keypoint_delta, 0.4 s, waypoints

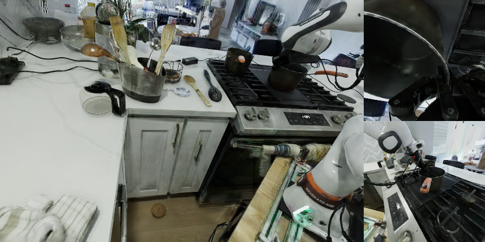R 599 318 984, 3 88 48, -97 13 -19, 4. Camera 451, 10 63 77, 99 -16 0

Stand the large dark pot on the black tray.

R499501496492501500500499501
